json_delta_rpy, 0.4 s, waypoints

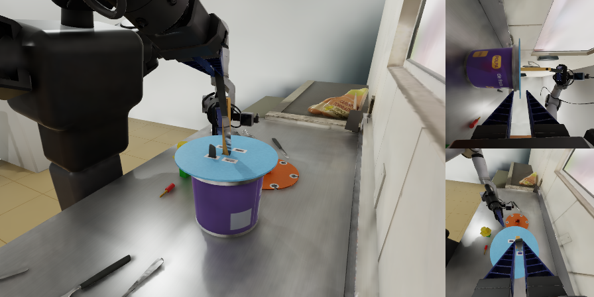R 425 -35 355, 4 83 -55, 99 4 14, 17. L 351 124 170, 53 -85 0, 0 0 100, 29. Camera 666 -477 424, -42 81 -41, 89 46 0

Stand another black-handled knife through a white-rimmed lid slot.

{"right": {"position": {"x": 1.3, "y": -0.8, "z": -8.5}, "rotation": {"roll": -0.1, "pitch": -0.1, "yaw": 0.0}, "grip": 0.00}, "left": {"position": {"x": 0.0, "y": -0.1, "z": 0.0}, "rotation": {"roll": -0.1, "pitch": 0.0, "yaw": -0.4}, "grip": 0.29}}
